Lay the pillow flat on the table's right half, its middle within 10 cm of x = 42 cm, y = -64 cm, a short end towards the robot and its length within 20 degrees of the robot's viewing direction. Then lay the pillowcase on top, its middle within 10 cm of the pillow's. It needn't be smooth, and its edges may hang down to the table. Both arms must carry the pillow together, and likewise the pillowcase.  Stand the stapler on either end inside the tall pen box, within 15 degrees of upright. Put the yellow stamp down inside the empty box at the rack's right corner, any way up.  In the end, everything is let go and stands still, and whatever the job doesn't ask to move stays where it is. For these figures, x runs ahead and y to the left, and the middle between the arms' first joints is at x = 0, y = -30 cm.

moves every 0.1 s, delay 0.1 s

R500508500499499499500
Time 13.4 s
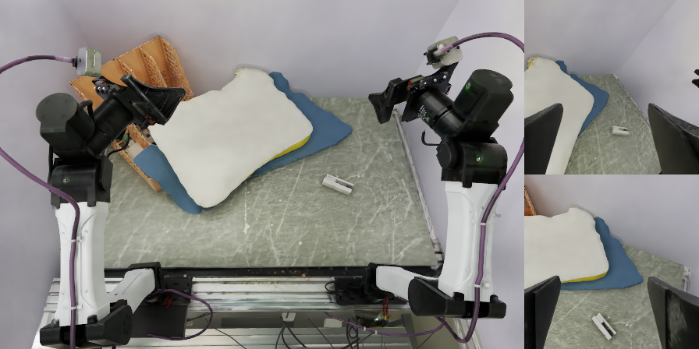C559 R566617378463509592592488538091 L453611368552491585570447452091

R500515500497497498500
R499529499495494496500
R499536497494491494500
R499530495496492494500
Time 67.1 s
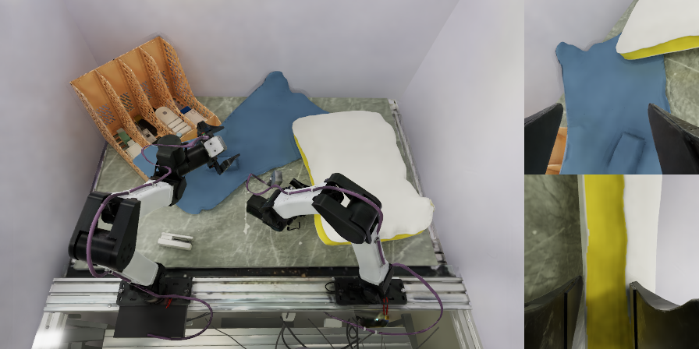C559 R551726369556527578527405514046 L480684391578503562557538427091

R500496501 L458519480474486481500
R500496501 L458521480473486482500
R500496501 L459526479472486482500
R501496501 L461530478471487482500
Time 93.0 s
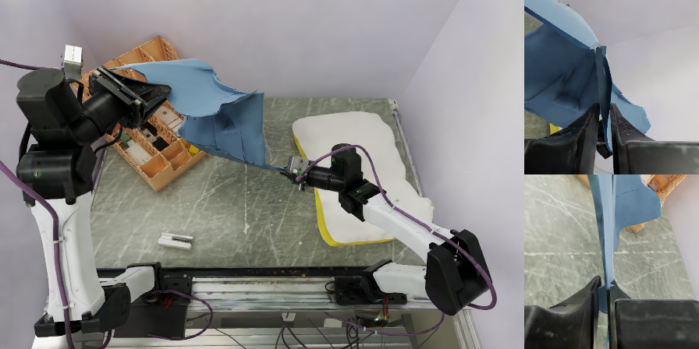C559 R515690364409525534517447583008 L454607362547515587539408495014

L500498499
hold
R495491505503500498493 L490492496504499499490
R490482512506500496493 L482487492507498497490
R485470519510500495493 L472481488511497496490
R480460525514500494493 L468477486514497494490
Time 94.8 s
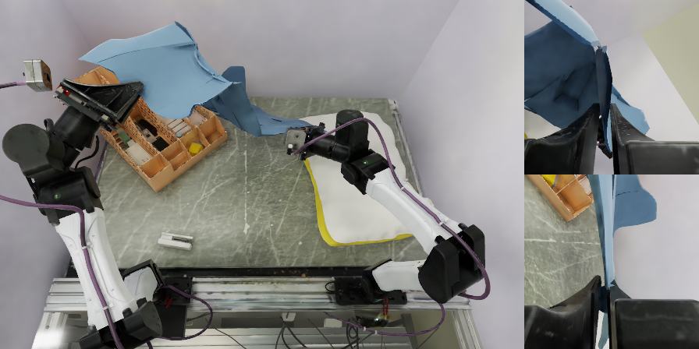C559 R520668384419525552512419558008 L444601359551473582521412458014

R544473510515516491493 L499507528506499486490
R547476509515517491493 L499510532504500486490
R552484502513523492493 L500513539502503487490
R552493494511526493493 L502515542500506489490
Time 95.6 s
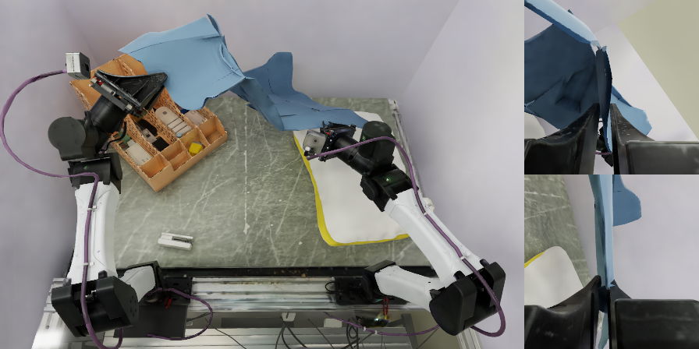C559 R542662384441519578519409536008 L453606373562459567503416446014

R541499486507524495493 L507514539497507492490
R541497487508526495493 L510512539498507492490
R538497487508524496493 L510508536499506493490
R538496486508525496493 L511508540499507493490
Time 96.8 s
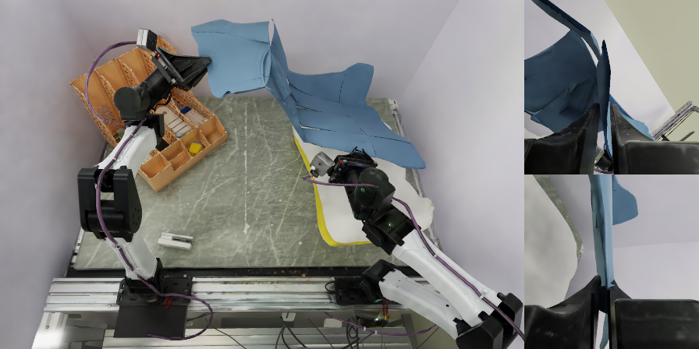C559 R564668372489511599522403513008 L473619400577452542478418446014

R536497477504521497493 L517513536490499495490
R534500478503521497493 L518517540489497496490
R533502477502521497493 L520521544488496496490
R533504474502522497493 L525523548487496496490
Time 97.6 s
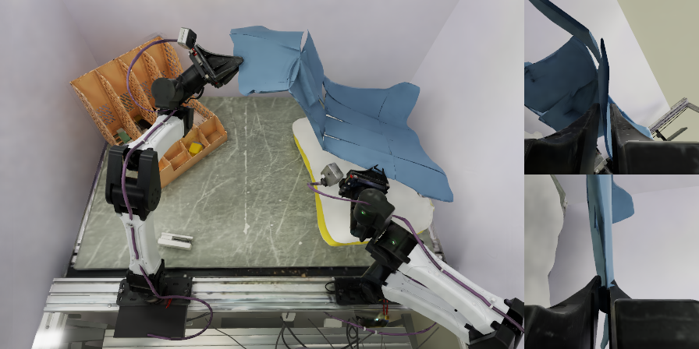C559 R577672361518507598518402504008 L492627411581452534471417453013

R526504479501519499493 L519526547488493498490
R524508481500518499493 L515535547487492500490
R523511482499516499493 L512540547487492503490
R518509485500513500493 L507535542489492504490
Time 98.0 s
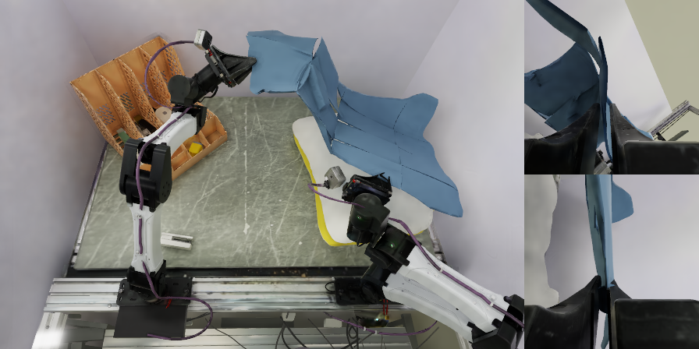C559 R582675357530508595517401503008 L499633417582453534470415456013

R516512487498512499493 L503543543489491506490
R514515490497511499493 L501550540489492508490
R512512492498509499493 L499544535491492507490
R511514492498509499493 L499551535492493509490
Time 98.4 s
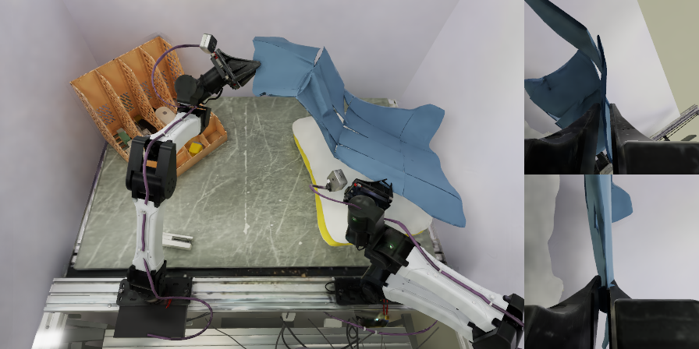C559 R584680355534511593516401506008 L501641423583458536474413458013

R510515493497509499493 L498556536492493510490
R510510494498509500493 L497549532493493509490
R510512494498509500493 L497555533493494511490
R510512494499510500493 L498558533493494512490
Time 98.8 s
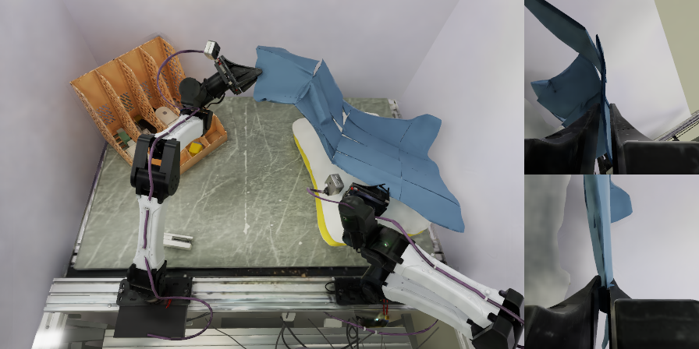C559 R585686354537517592513402513008 L502650426585463537479411460013

R510507494501509501493 L497550530494494511490
R510509495501509501493 L498555529493494511490
R511508495501509501493 L498559527494495512490
R510510495500508502493 L497561525494495512490
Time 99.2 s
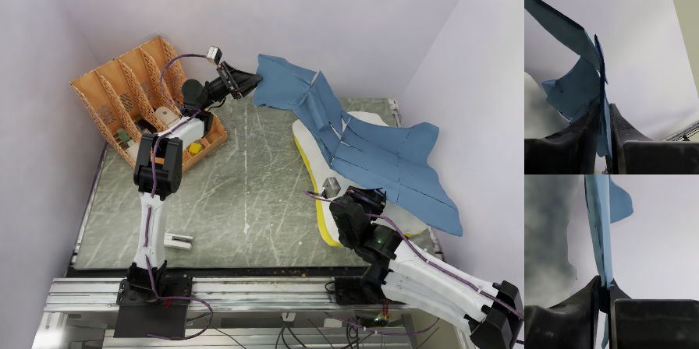C559 R586692354540521589511402518008 L503659430587468538484410460013

R509510496500507502493 L497564523494495513490
R507511497500505503493 L497565520494496513490
R506511498500504503493 L497565517495496513490
R505511499499504503493 L497568515494496513490
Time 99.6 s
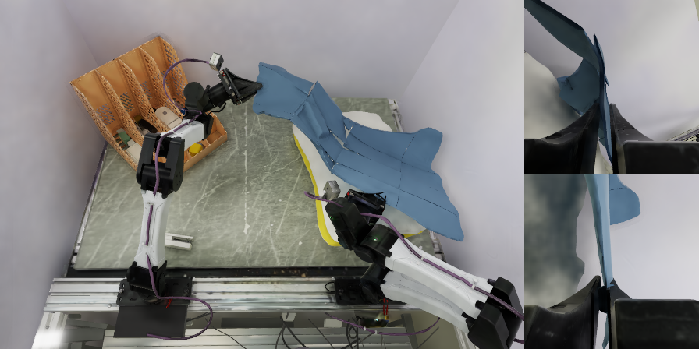C559 R588697352542525587510403523008 L503669432589474538490409460013

R504511499499503504493 L497571515493496513490
R503506500501503504493 L497563513492496511490
R502505500501503504493 L497564512492496511490
R501504501501502504493 L498564511491496510490
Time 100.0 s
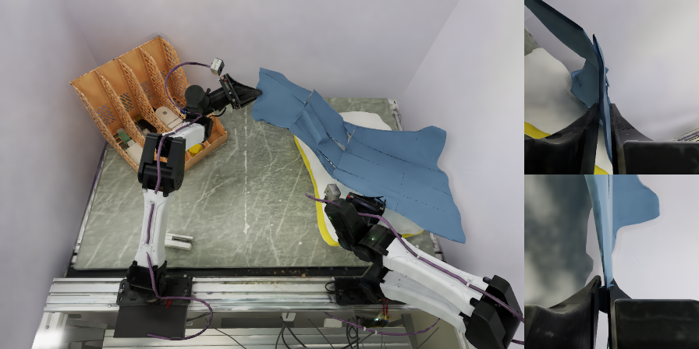C559 R589702352544529585511404528008 L503676433590478538496409458013

R500505501501502504493 L498564510491496510490
R499503501501501504493 L499561509490497509490
R498502502502501504493 L499558509490497509490
R497501502502500504493 L500555508490497509490
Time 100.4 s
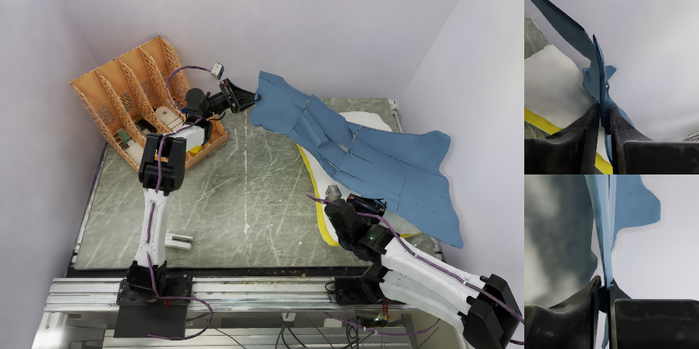C559 R590704351545531583511405530008 L502681434590480538499410457013

R497502503502500505493 L500553507490497508490
R496502503502500505493 L500553507489497508490
R496501503502500505493 L500554507489497508490
R495501503502500505493 L500553507489498508490
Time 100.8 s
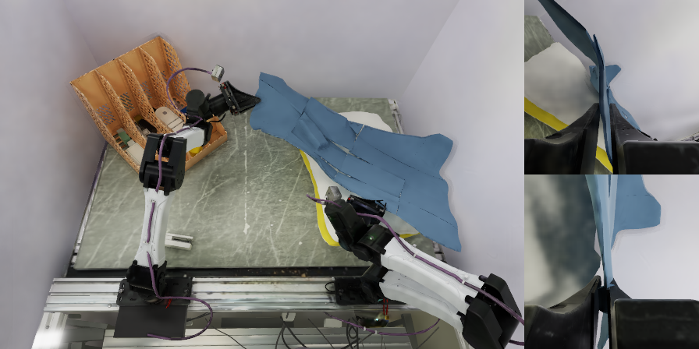C559 R591706351546533583511406532008 L502684434591483539501410457013

R495500504502500505493 L500551506489498507490
R495499504502500505493 L500548505489498507490
R495498503503500504493 L500543505490498506490
R495496503503500504493 L500539505490498506490
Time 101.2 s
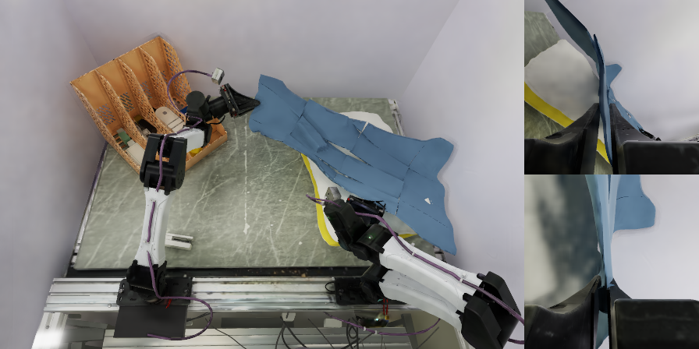C559 R591707351546534582511406533008 L501688435591485539503409458013

R496496503504500504493 L500538504490498505490
R496496503504500504493 L500538504490498505490
R496495503503500504493 L500536504491498505490
R496495503503500504493 L501529503492498504490
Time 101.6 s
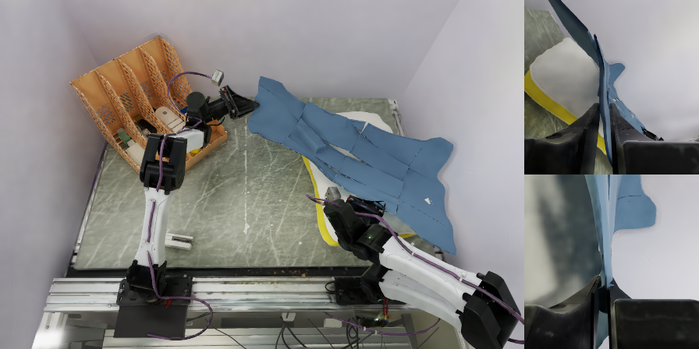C559 R591707351546534582512406533008 L500693435591489541506408461013

R496495503503500503493 L503517501494499502490
R496495503503499503493 L504504499497500501490
R496495503503499502493 L504497498
R496495503502499502493 L504495498
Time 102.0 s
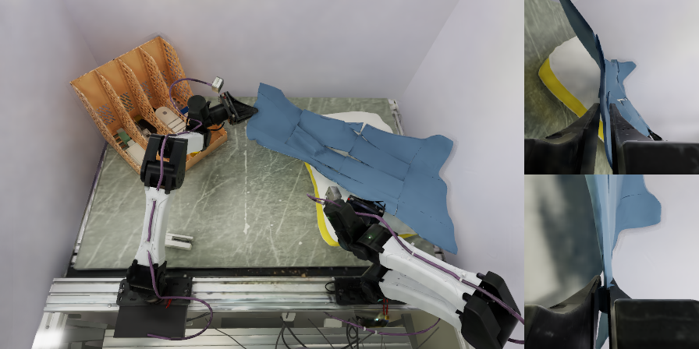C559 R590707351546534582513406532008 L500699436590493543509406466013

R497496503 L504494498
R497496503 L504494497
R497496502 L504493497
R497496502 L504494497
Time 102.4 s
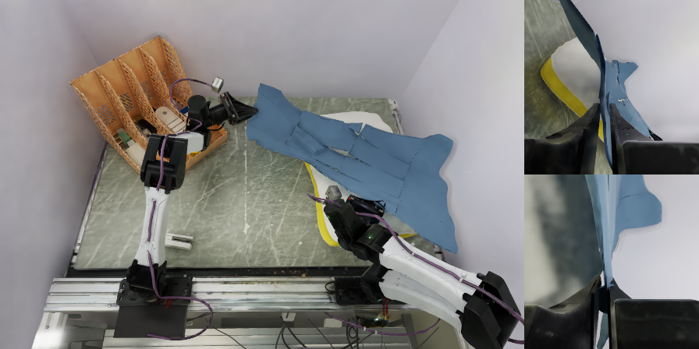C559 R590706351545533583514406530008 L500699436590494544509406467013

R498497502 L503494497
R498498502 L503494497
R498499501 L503494496
R498499501 L503494496
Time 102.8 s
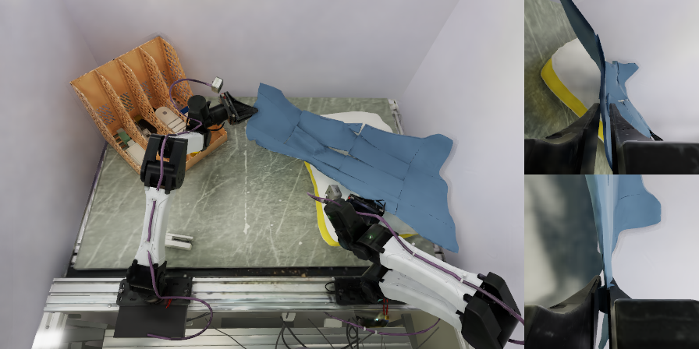C559 R590706352545533583514406530008 L500699437590494544510406467013

L503494497
L503494497
L503495497
L503495497
L503495497
L503495497
L503495497
L503495497
L502496497
L502496497
L502496497
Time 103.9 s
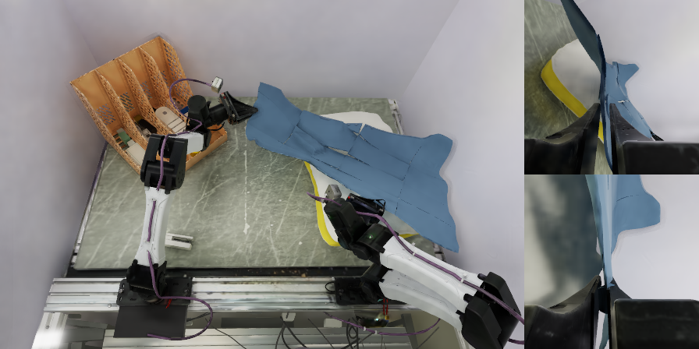C559 R590705352545533583514406530008 L500699437589493544509406466013

L502496497
L502497497
L502497498
L502497498
L502497498
L501498498
L501499498
L501499498
L501499498
L501499498
R500500500500500500538 L501500498
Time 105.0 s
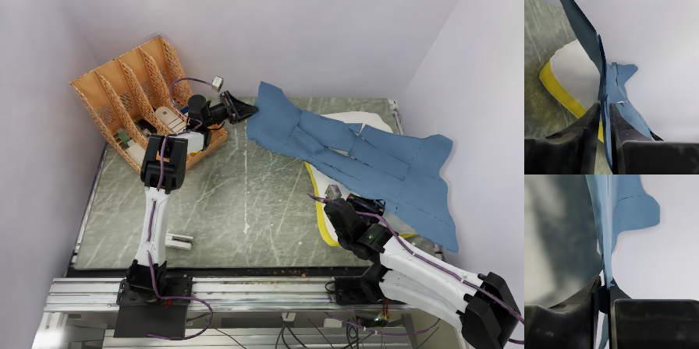C559 R590705352545533583514406530008 L500698437589493544509407466013

R500500500501500500538 L501500498
R502499500501501499532
R513499495501506494500 L488500509500495500490
R517499492500507492500 L474499520500490499490
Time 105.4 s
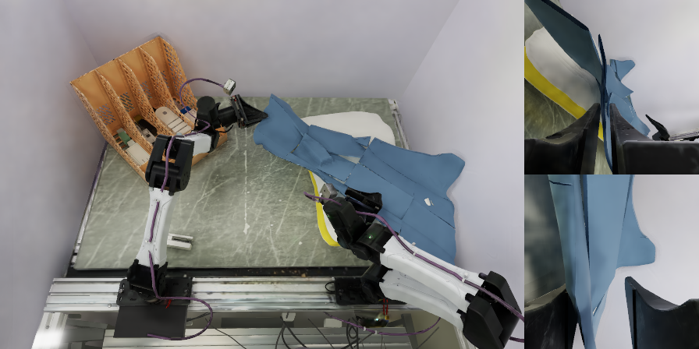C559 R585706354536536586519407531045 L510698429595493532505406465013

R516500492499507492500 L469499525500488499490
R516500492499507492500 L475500521500489499490
R513500488496505494500 L486500515500492499490
R508499485494501497500 L499500507500495500490
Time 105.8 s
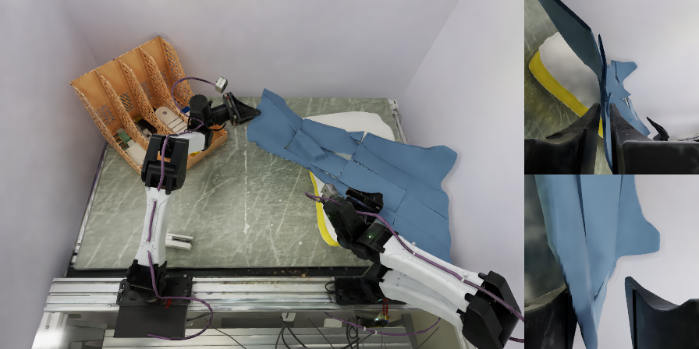C559 R587706353540535585516406531045 L500698435591493540508406466013

R499498479489497501500 L505501502
R492494475487494507500 L506501500
R486494471483491510500 L505501499
R487500468480491511500 L504501498
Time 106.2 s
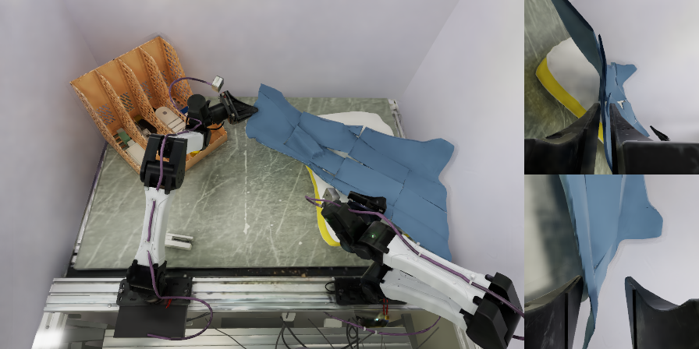C559 R585703347536543583515410540045 L500698436590493542508406467013

R493506470481493508500 L503501498
R495507473482495507500 L502501498
R496507475484496507500 L501502498
R495505478486496507500 L500502498
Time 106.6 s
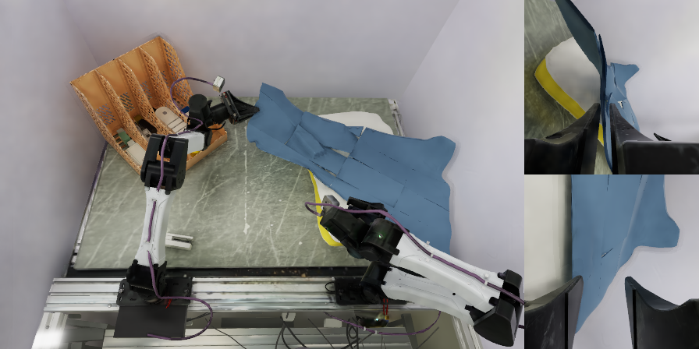C559 R583703340528557577516418554045 L501697436590493543508406467013

R494503481488496507500 L500502498
R495503484490497506500 L500502498
R495502485490497506500 L500502498
R494502485491497506500 L500502498
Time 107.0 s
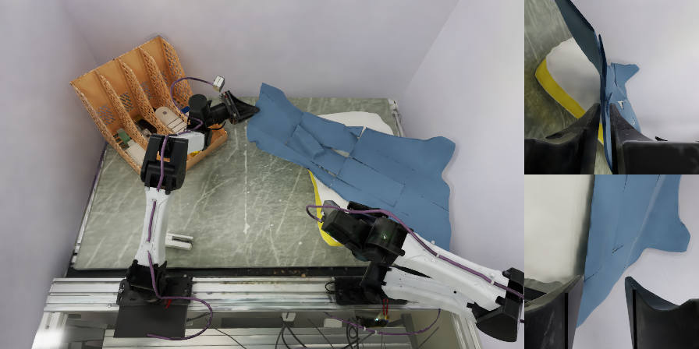C559 R582703336524564573517423561045 L501697436590493543509406466013

R493501485491497507500 L500502499
R494502487492498506500 L500502499
R496502490494499505500 L500502499
R497502493496500504500
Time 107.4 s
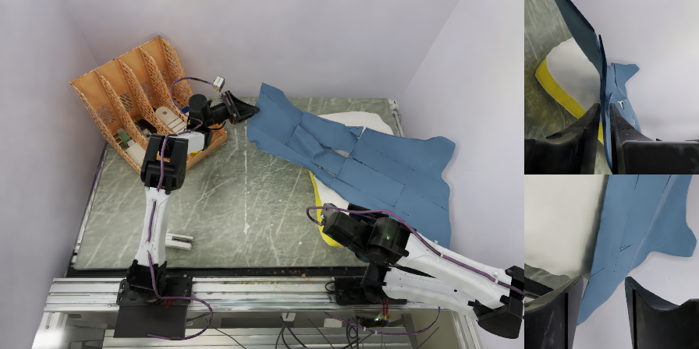C559 R581703334520568570517427566045 L501697436590493543509406466013

R497501494497499504500
R497501495497499504500
R497501495497499504500
R497500496498500503500
